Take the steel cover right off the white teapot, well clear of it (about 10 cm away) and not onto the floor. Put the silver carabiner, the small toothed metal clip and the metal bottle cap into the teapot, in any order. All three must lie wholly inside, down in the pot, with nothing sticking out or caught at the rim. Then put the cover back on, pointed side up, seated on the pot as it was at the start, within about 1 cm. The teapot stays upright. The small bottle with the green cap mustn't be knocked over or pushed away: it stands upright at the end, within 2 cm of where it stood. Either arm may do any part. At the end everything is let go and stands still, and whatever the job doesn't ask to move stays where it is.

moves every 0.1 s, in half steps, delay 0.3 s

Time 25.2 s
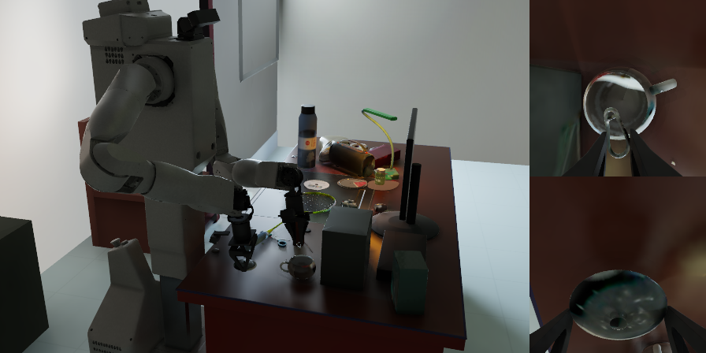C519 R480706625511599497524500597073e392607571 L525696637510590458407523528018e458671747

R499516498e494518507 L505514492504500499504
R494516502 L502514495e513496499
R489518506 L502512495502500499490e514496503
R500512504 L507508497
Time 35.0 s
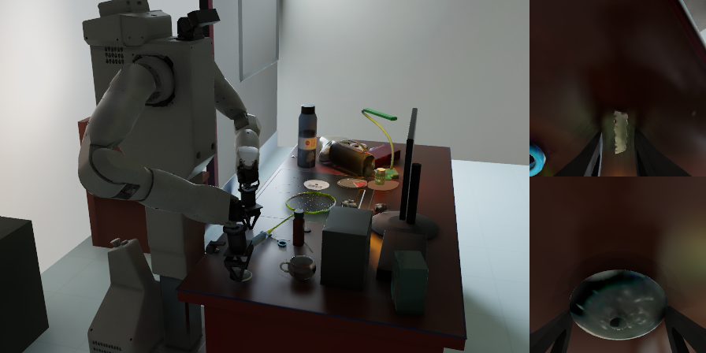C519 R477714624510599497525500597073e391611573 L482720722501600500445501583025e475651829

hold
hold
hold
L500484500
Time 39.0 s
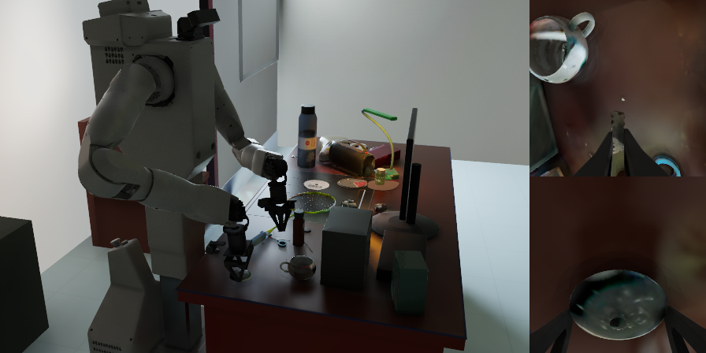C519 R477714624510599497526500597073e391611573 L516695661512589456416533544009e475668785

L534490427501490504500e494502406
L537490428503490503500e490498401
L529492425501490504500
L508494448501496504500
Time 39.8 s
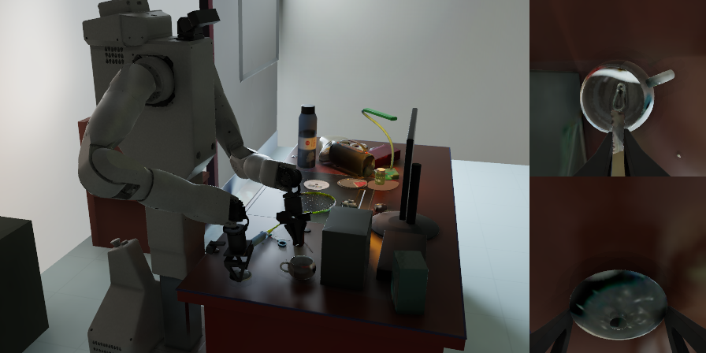C519 R477714624510599497526500597073e391611573 L524695638512591460410527534009e473668756

L494500472
L501504485501500502500
L507510489e483500479
L507512491500498500500e481502477
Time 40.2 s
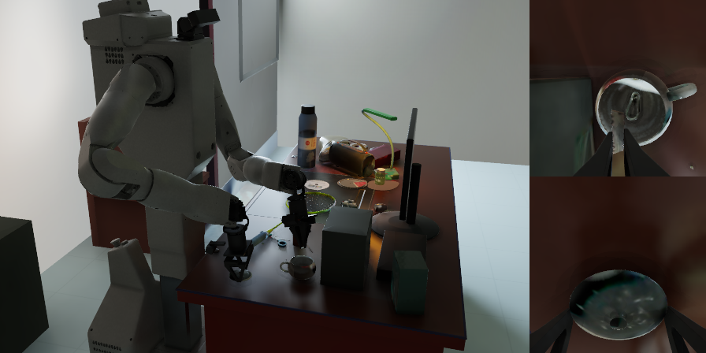C519 R477714624510599497526500597073e391611573 L526697633511592462409525532009e471667748

L499508487
L490510491
L498512494
L500510494501500502500
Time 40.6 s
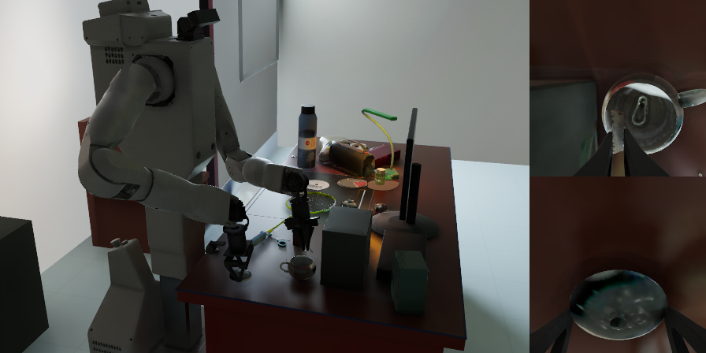C519 R477714624510599497526500597073e391611573 L529698632512592462408525531009e470667745

L499508492
L499506492
L501506491e488500485
L500504494e489500487
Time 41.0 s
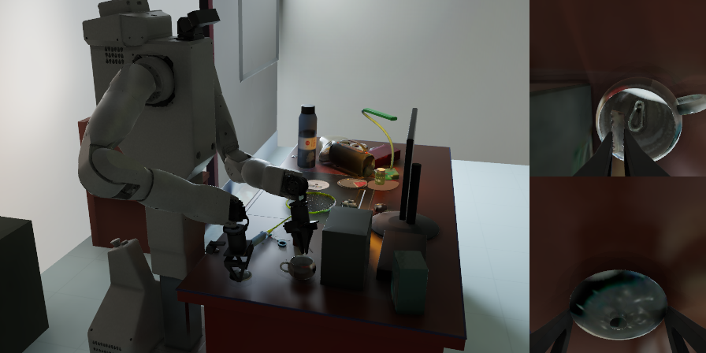C519 R477714624510599497526500597073e391611573 L528701631511592463408524531009e469667744

L498500494
L497500497
hold
hold
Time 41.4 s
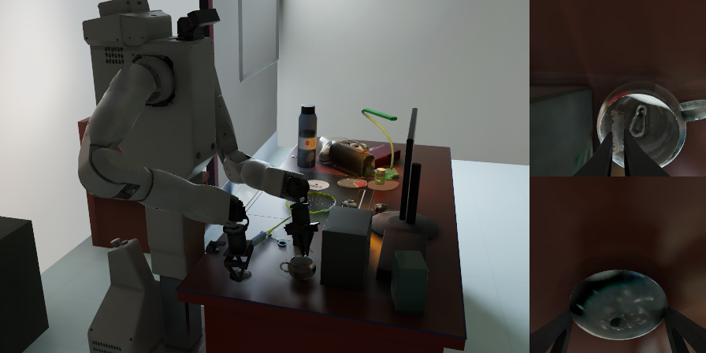C519 R477714624510599497526500597073e391611573 L529701630511592462408524531009e468667742

hold
L498512494
L497526493
L494520496
L496520500
L500518500
L499518498
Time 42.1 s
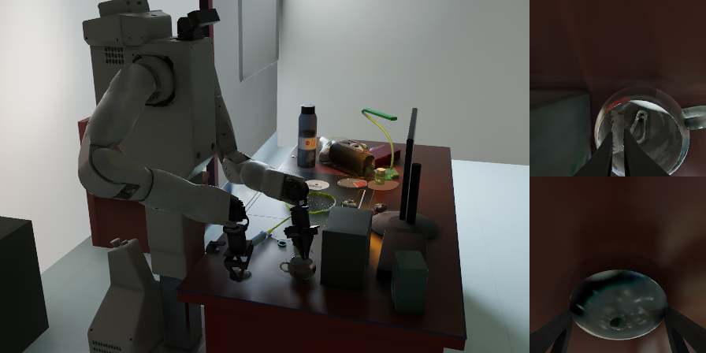C519 R477714624510599497526500597073e391611573 L528705629511592463408524531009e467667742

L498518501
L500516500
L500514500
L499514498
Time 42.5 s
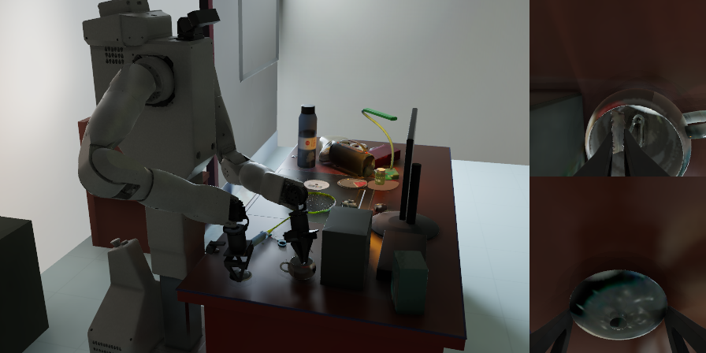C519 R477714624510599497526500597073e391611573 L528708629512592463408524531009e465667741

L499512498
L499506498500498500507e508498505
L500500500500498500507e509498507
L501500504500500500506
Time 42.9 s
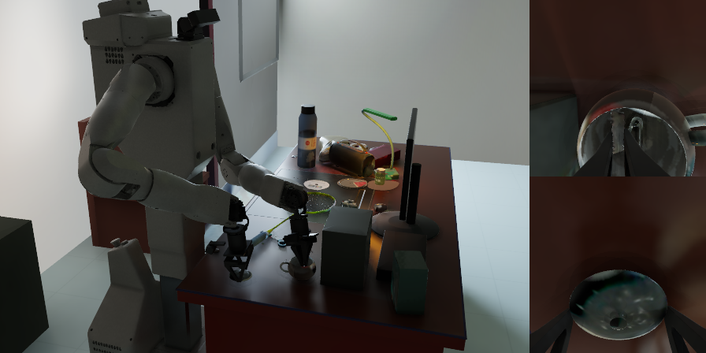C519 R477714624510599497526500597073e391611573 L528711629512592463408524531009e465667741

L505498502
L507498502
L504498500
L502496499
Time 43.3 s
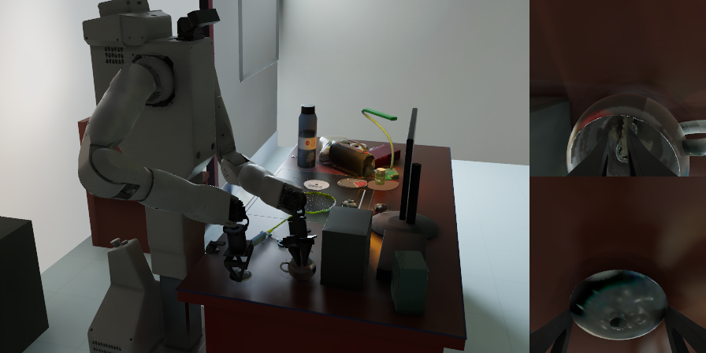C519 R477714624510599497526500597073e391611573 L527712629511592463408524531015e465667742

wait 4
L500476500
L500450500
L505432509501502497530
L509424514502504495530
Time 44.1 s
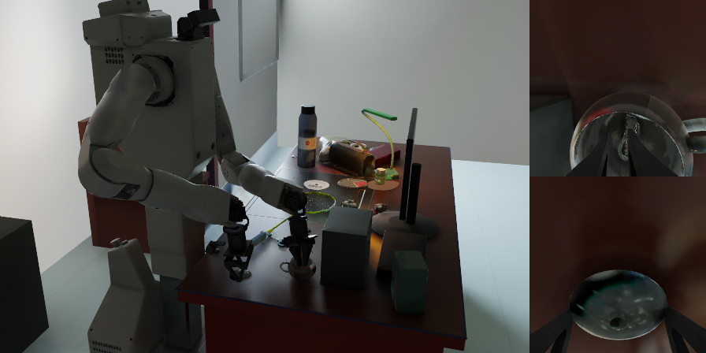C519 R477714624510599497525500597073e391611573 L527712629511592463408523531015e466667742

L509434531505506496518
L510444543505508496500
L512450553507508495500
L511454558509510495500
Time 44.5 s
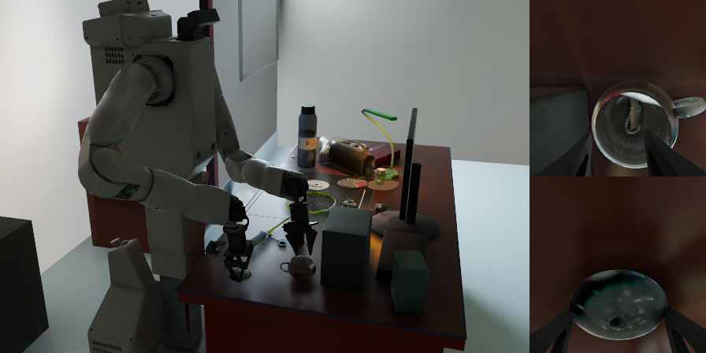C519 R477714624510599497525500597073e391611573 L528698632510593464408523533044e471666746

L511456558509510495500e525496538
L514458559507510495500e523496538
L509462558507512497500
L506470566508512499500
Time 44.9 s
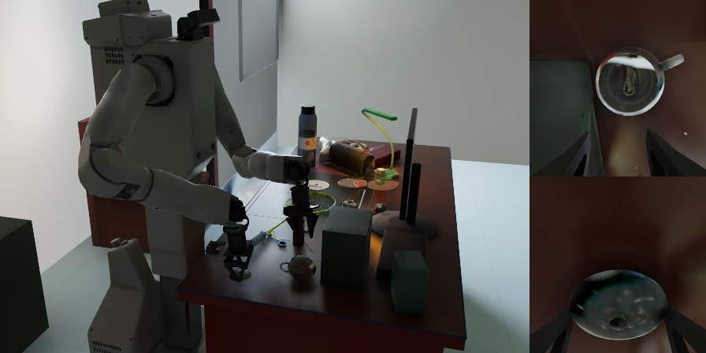C519 R477714624510599497525500597073e391611573 L530688643510595469412523541044e478665754

L514474570509512496500
L511478569507512497500
L512484570507512497500
L509490574508512499500e547474578
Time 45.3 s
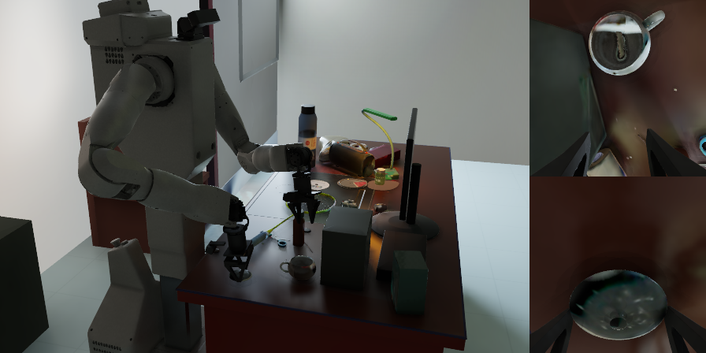C519 R477714624510599497525500597073e391611573 L531681655508596473416521549044e483664763

L509496576508512499500e552466587
L518496581509512496500e549462589
L522496581509510495500
L516500577509510496500
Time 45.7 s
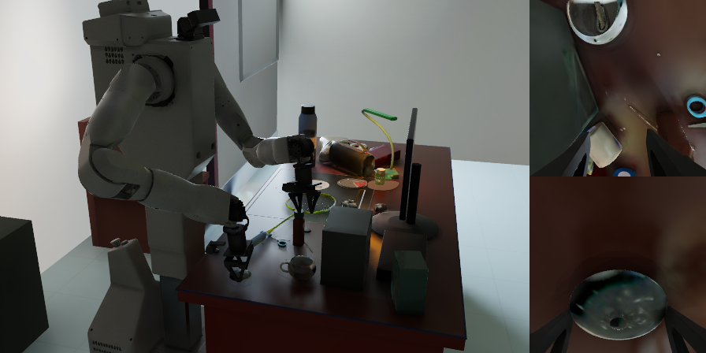C519 R477714624510599497525500597073e391611573 L531679668505597477421518558044e489661775

L507502574508512499500e532460580
L502506574509512501500e536450585
L513504585510512498500e535446587
L527494584507510495500
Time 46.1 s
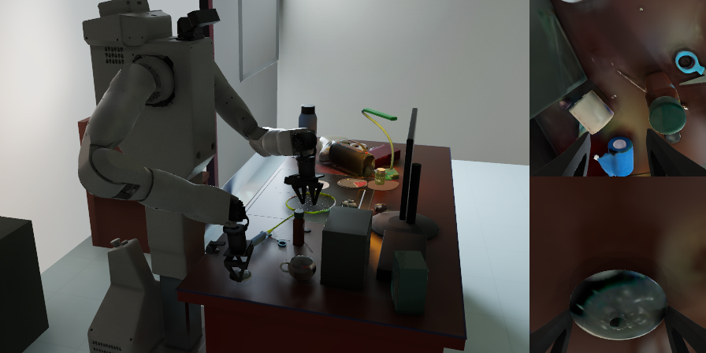C519 R477714624510599497525500597073e391611573 L534678683505598481426516565044e496654791

L521502578507510497500
L508514572509512501500e515454567
L501534566511514502500e516454565
L509540569513516499500
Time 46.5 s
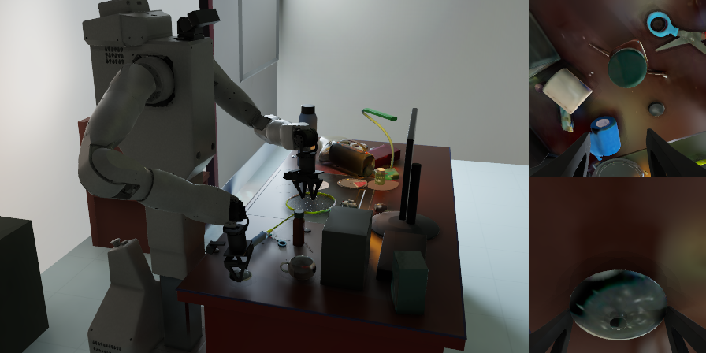C519 R477714624510599497525500597073e391611573 L538678698505599486431514572044e500646805

L519544550507514497500
L507560536509512501500
L498576524510512503500e504490511
L492582518508512503500e506492504
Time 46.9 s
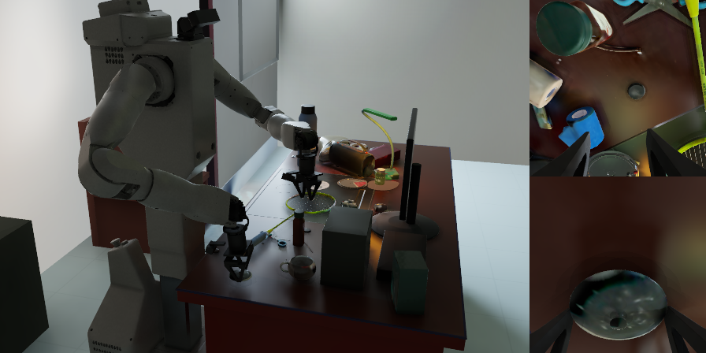C519 R477714624510599497525500597073e391611573 L539684709504600492440509580044e501640815

L501556515507508502500
L514534508504504499500
L505532502502506499500
L498536501503506501500
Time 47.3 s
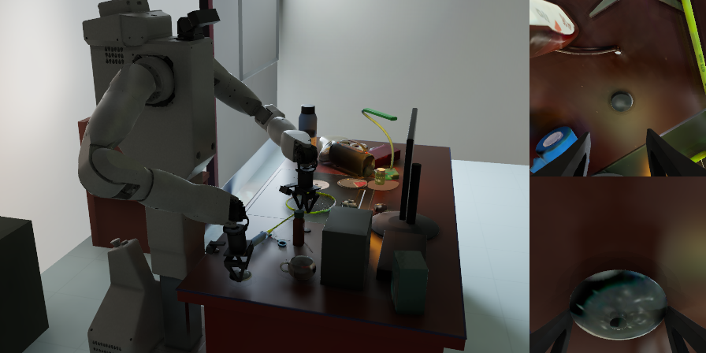C519 R477714624510599497525500597073e391611573 L537700713500600497447502585044e501639816

L496532501e507496495
L496530501e507496497
L499516503
L507506502
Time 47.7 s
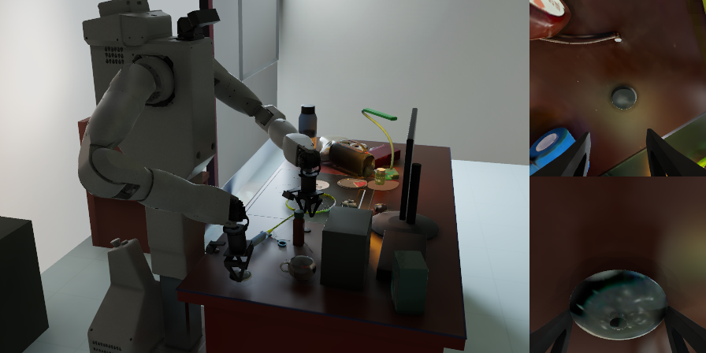C519 R477714624510599497525500597073e391611573 L538705714501600498449502586044e501640816

L504510499502502499500
L502514499
L502514499
L497514499
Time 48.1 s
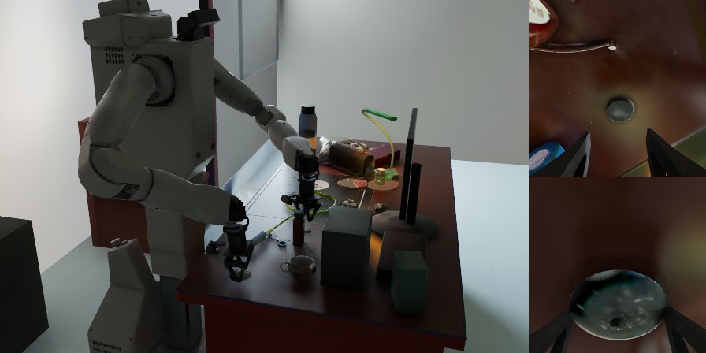C519 R477714624510599497525500597073e391611573 L538708714500600499450501586044e501639816

L496516500
L498516501
L496518500e506496498
L494516500e506496498
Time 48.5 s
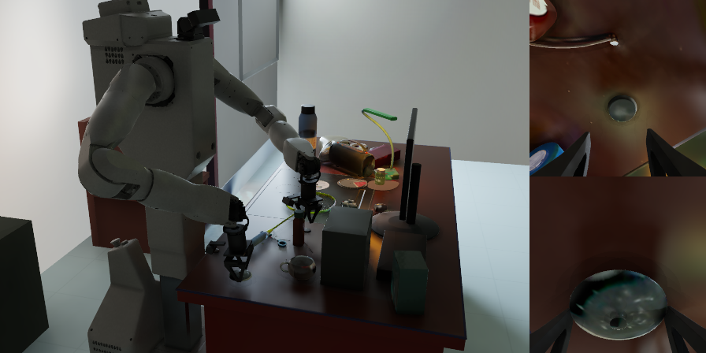C519 R477714624510599497525500597073e391611573 L539709714501600499450501586044e501640815

L496506501
L504498499
L504498500
hold
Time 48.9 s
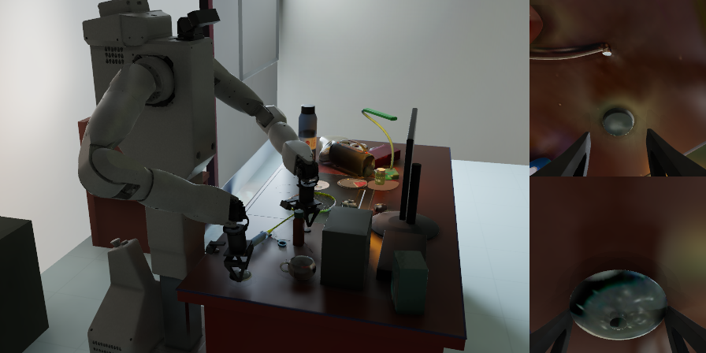C519 R477714624510599497525500597073e391611573 L537713714500600500451500587044e502639815

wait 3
L501516504
L505528507
L502534506
L497536503
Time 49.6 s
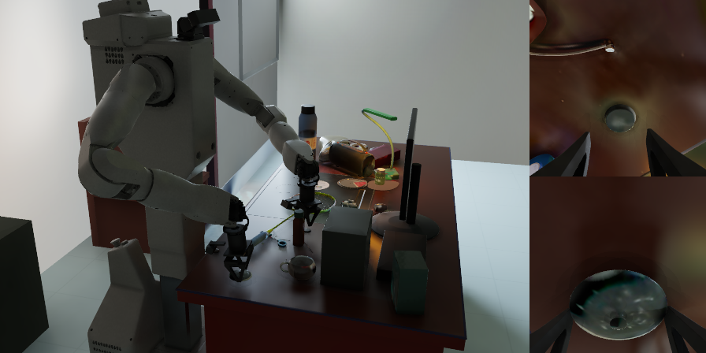C519 R477714624510599497525500597073e391611573 L538713714501600499450501587044e502640815

L493530498
L493522498
L495510498
L497504497
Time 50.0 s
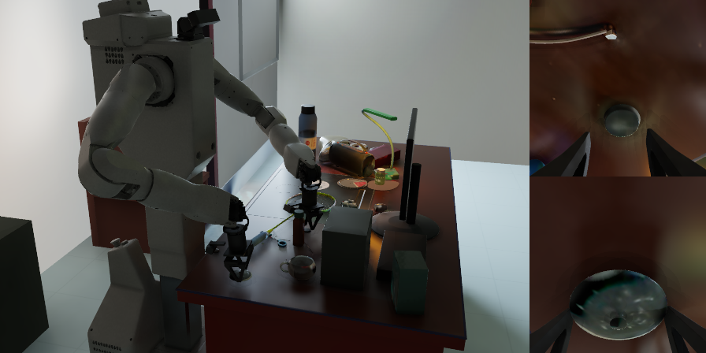C519 R477714624510599497525500597073e391611573 L540718715501600500450501586044e501640814

L497502497500502500477
L497502497500502500477
L497502497500502500487
L496504500500502500495
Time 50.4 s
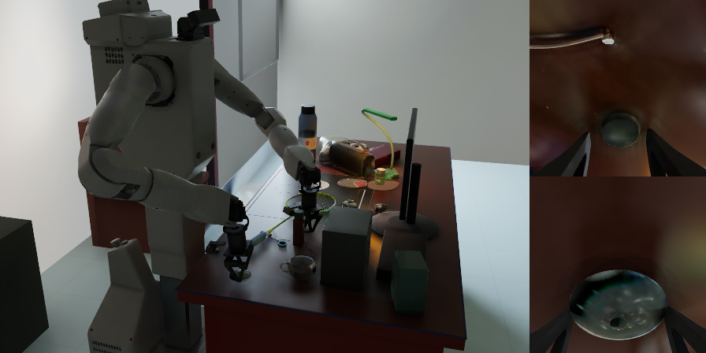C519 R477714624510599497525500597073e391611573 L540719715501600499450501586034e501641814

L497502499500502500495
L497502499500502500495
L497486499500500500505
L498470501
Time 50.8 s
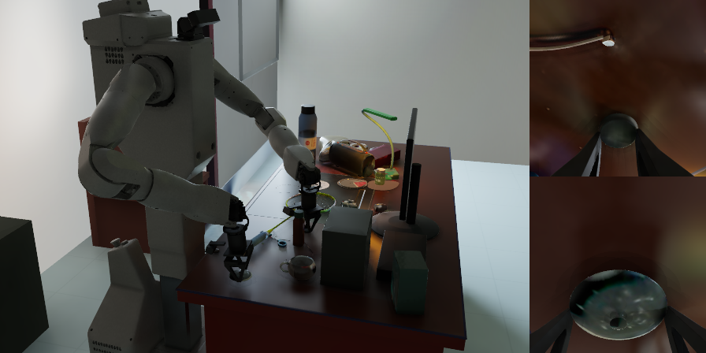C519 R477714624510599497525500597073e391611573 L539719715501600499450501587027e501641814

L501440502
L503418501
L510438498
L513472499
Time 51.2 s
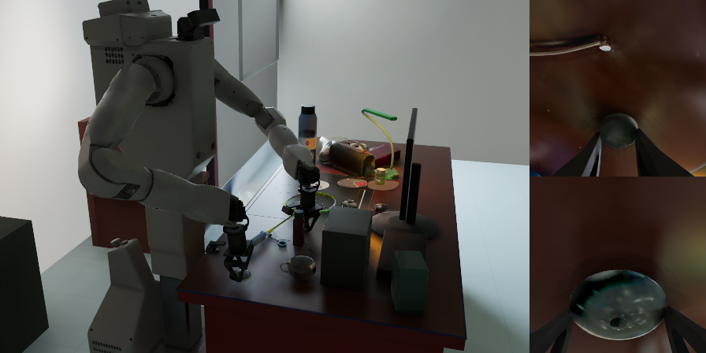C519 R477714624510599497525500597073e391611573 L537716716500600501451499587027e501640815

L505496502
L497504503
hold
hold
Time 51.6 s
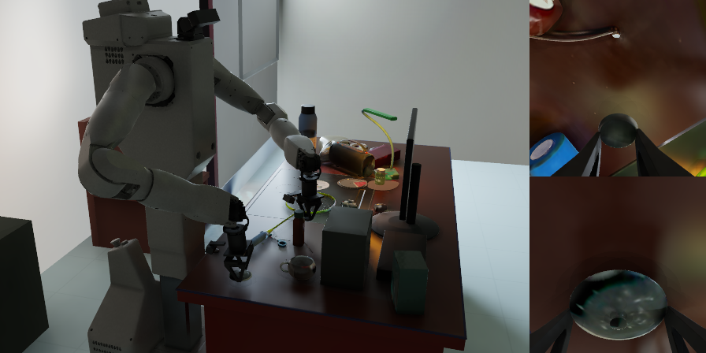C519 R477714624510599497525500597073e391611573 L539707714502600499451502587027e503637816

hold
L501474497498498501500
L500450494496494500500
L502432493493492498500
L504424488492492497500
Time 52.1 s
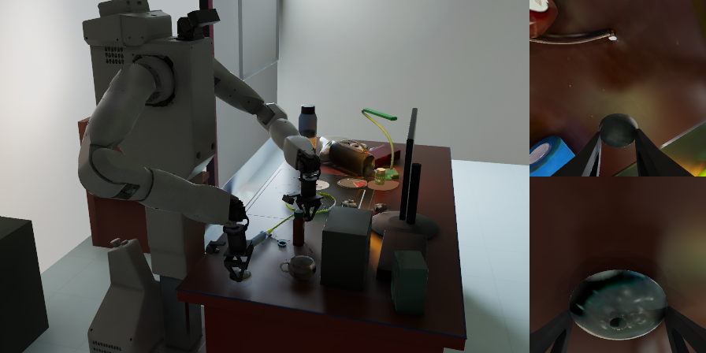C519 R477714624510599497525500597073e391611573 L539707715500600500450501587027e503637817

L502424489493492498500
L499426487493492498500
L499430479493492498500e520472503
L498434471490490497500e525472497
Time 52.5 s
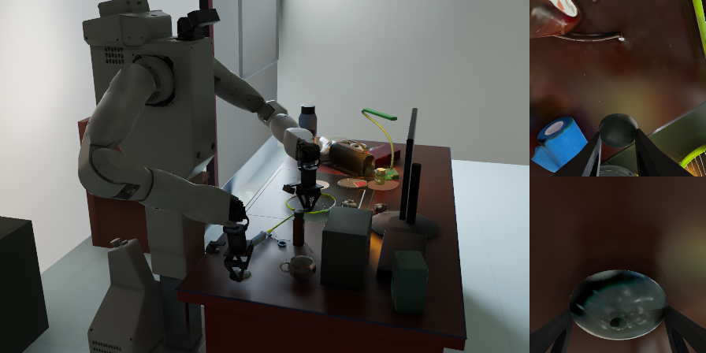C519 R477714624510599497525500597073e391611573 L538694713501600495445505583027e504634818

L500438455490490497500
L497448446490490497500
L490466433490492497500
L485478427491492499500
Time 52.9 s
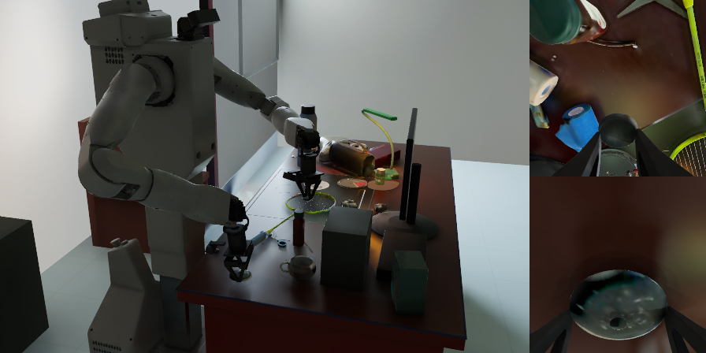C519 R477714624510599497525500597073e391611573 L538681708503599490439510578027e508631817

L486488424492492501500e521506447
L486494424492494501500e520504445
L495492425491492499500
L495490425490492497500
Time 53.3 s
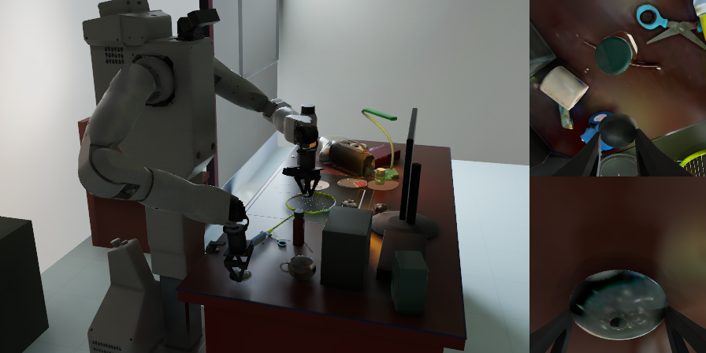C519 R477714624510599497525500597073e391611573 L535676695503599484434514573027e510633809

L490496423491492499500
L488496423491492499500
L488498423494492500500
L488498423494494500500
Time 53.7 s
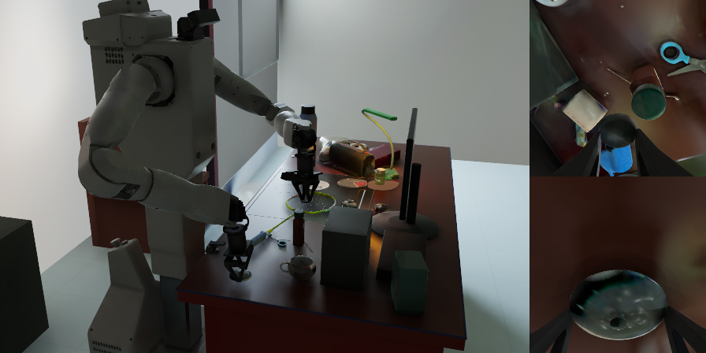C519 R477714624510599497525500597073e391611573 L533676681504598479429518568027e513635798

L490500423491494499500
L489506425491492499500
L488512428492492501500
L486520428492492501500
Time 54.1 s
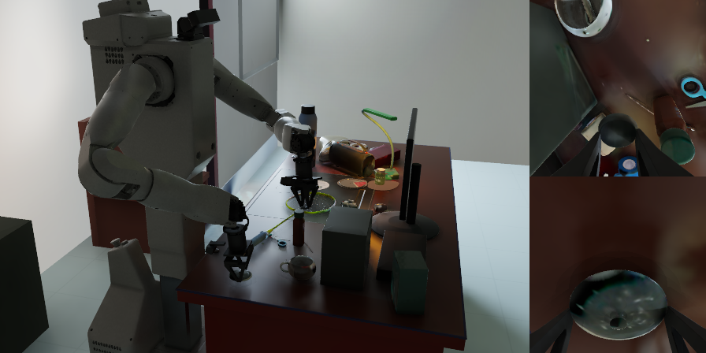C519 R477714624510599497525500597073e391611573 L532676666506596474425521563027e512639787

L484526429492492501500e461546438
L485530431493492503500e454548436
L479538433493492505500
L477544438493494505500
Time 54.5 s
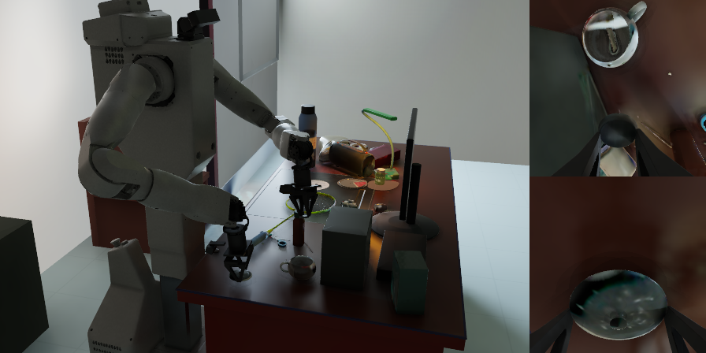C519 R477714624510599497525500597073e391611573 L531679653508595469422525557027e509644775

L484544440493494503500
L485546444493494503500e444542448
L491528465494496502500e454534464
L486524473496496501500
